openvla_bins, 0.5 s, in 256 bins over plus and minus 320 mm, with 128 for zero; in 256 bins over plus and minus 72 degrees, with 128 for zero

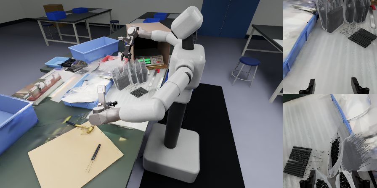R -146 -311 1349, -25 97 -2, -84 -21 51, 70. L -216 60 1032, 5 -21 98, 100 -7 -7, 69. Camera 818, 0 -80 -61

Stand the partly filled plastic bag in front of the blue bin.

123 131 129 129 129 126 255 128 128 128 128 128 128 255
